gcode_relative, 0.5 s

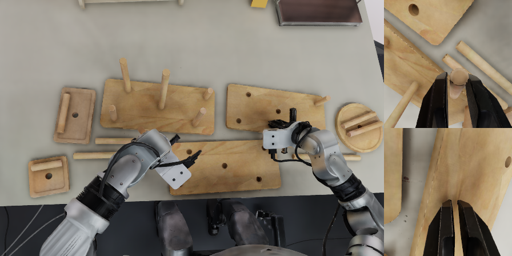R 356 -137 26, 50 25 -83, 81 19 55, 4. L 260 185 91, 19 -8 -98, -66 73 -19, 14. Camera 146 204 704, 26 -15 -95, 0 -99 16

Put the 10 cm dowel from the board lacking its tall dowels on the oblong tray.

T1 G91 G1 X0.0 Y0.6 Z0.0 A0.0 B0.0 C0.0 S4.4
T2 G91 G1 X-10.9 Y54.1 Z-13.3 A11.5 B-1.1 C-8.1 S0.0
